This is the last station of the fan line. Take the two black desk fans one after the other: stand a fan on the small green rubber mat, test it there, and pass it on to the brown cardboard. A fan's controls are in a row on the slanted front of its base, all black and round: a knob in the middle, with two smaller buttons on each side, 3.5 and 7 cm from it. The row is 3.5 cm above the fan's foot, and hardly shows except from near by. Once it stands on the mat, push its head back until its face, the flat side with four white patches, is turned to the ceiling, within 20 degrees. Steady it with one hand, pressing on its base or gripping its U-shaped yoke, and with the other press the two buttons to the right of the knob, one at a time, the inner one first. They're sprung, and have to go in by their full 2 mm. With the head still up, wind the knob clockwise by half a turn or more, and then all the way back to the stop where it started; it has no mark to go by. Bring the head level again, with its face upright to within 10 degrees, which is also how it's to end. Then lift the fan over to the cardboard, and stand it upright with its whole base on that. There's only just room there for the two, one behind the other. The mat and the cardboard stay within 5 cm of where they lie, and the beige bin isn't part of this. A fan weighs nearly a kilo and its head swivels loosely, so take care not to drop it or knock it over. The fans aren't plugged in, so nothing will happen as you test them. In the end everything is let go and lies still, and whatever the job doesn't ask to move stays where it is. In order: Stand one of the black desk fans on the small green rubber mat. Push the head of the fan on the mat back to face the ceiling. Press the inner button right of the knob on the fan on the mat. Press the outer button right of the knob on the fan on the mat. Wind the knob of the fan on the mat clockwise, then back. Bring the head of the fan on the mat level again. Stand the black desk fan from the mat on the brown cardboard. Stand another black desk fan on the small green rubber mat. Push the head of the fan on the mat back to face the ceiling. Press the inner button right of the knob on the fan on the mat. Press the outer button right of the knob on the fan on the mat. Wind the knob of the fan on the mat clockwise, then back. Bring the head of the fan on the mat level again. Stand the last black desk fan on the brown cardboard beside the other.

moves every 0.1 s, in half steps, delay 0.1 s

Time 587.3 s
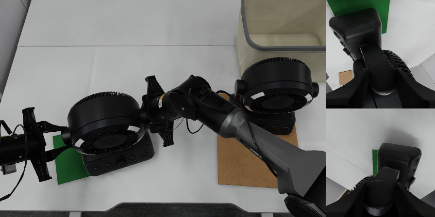C563 R491667330459588524525536410040 L442666316553571546474461589039

R581508478500516500490 L576506503500512500490
R583508480500516500490 L578504505500512500490
R583508482500516500490 L578504507500510500490
R583508484500516498490 L578504507500510500490
R583508484500516498490 L580504508500510500490
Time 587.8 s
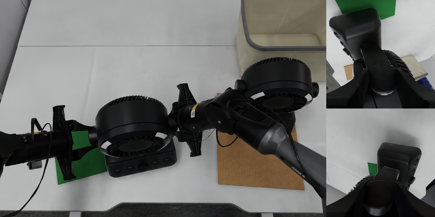C563 R509667324462588527516536408040 L458666316558571541483462591039

R581508486500516500490 L579504512500512500490
R584510488500516500490 L581502514500512502490
R584508490500516500490 L583502514500510502490
R584508488500514500490 L583502512502510502490
R584510488500514500490 L583502512502510502490
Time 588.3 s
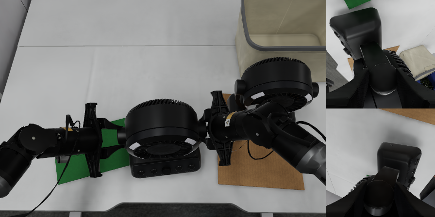C563 R527666320465589531508536407040 L476666316562570534492462592038

R583510486498516500490 L585502510500510502490
R583510486496516500490 L583504512500510502490
R583510486496516500490 L585504512500508502490
R585510486496514500490 L587504510502508500490
R583510486496514500490 L587502510502508500490
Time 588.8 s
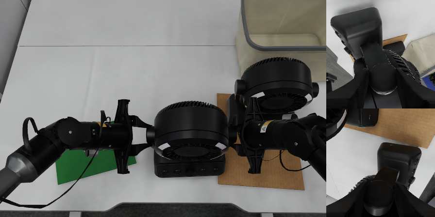C563 R545666317468588534500536407040 L493666317566570528500463593038

R586510488496514500490 L587502512502508500490
R586510490496514500490 L589502512502508502490
R586510490496514502490 L589502512502506502490
R586510492496512502490 L589502510502504502490
R586510494496510502490 L589502510502504500490
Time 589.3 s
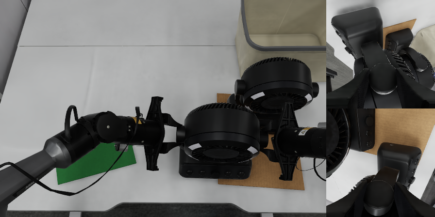C563 R562666313471589537494536407040 L511666317568570522507464593038

R586510498496508502490 L591502510
R558508499496506504490 L562502509
R558508501496506504490 L562502509
R564508503494506504490 L570500509504500500490
R580508506494506504490 L585500512
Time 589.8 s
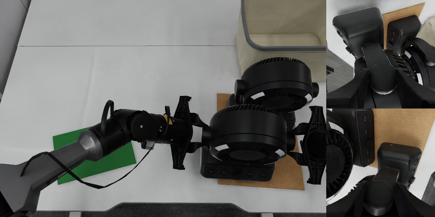C563 R578666312473589538491537407040 L526666317569570519511465593038

R558508507494504506490 L563500511
R554510508494504506490 L559500511
R550512506494506508490 L557502511506498500490
R550514506494506508490 L557502511
R532514505494506508490 L538500510504500498490
